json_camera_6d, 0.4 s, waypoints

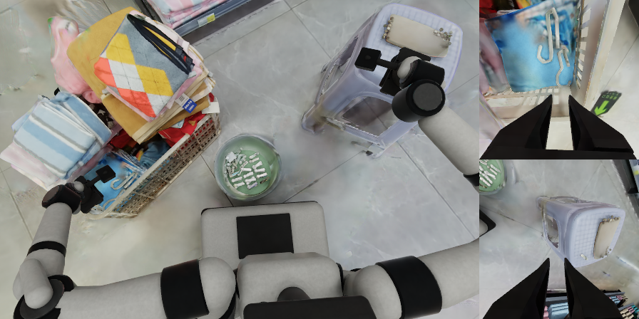R 377 -196 699, 15 -10 98, 39 -91 -15, 23. L -467 127 918, 1 27 96, 70 68 -20, 26. Camera 1249, 0 -22 -98
{"right": {"position": [0.377, -0.196, 0.699], "rotation": [-0.909, -0.407, 0.094, 0.391, -0.908, -0.154], "gripper": 0.023}, "left": {"position": [-0.467, 0.127, 0.918], "rotation": [0.711, -0.678, 0.185, 0.703, 0.684, -0.195], "gripper": 0.026}}

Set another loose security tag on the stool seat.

{"right": {"position": [0.377, -0.196, 0.699], "rotation": [-0.911, -0.403, 0.087, 0.388, -0.910, -0.149], "gripper": 0.024}, "left": {"position": [-0.459, 0.133, 0.893], "rotation": [0.709, -0.677, 0.196, 0.705, 0.680, -0.200], "gripper": 0.042}}
